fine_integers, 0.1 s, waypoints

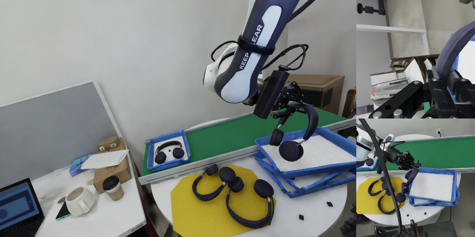R 406 -167 329, -41 -77 -48, 10 49 -87, 16. Camera 58 315 599, 90 -17 -40, -28 -93 -24
40598,-16711,32934,-4284,-24261,13807,1631

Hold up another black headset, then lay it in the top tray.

40554,-18198,30979,-4057,-25444,11307,0
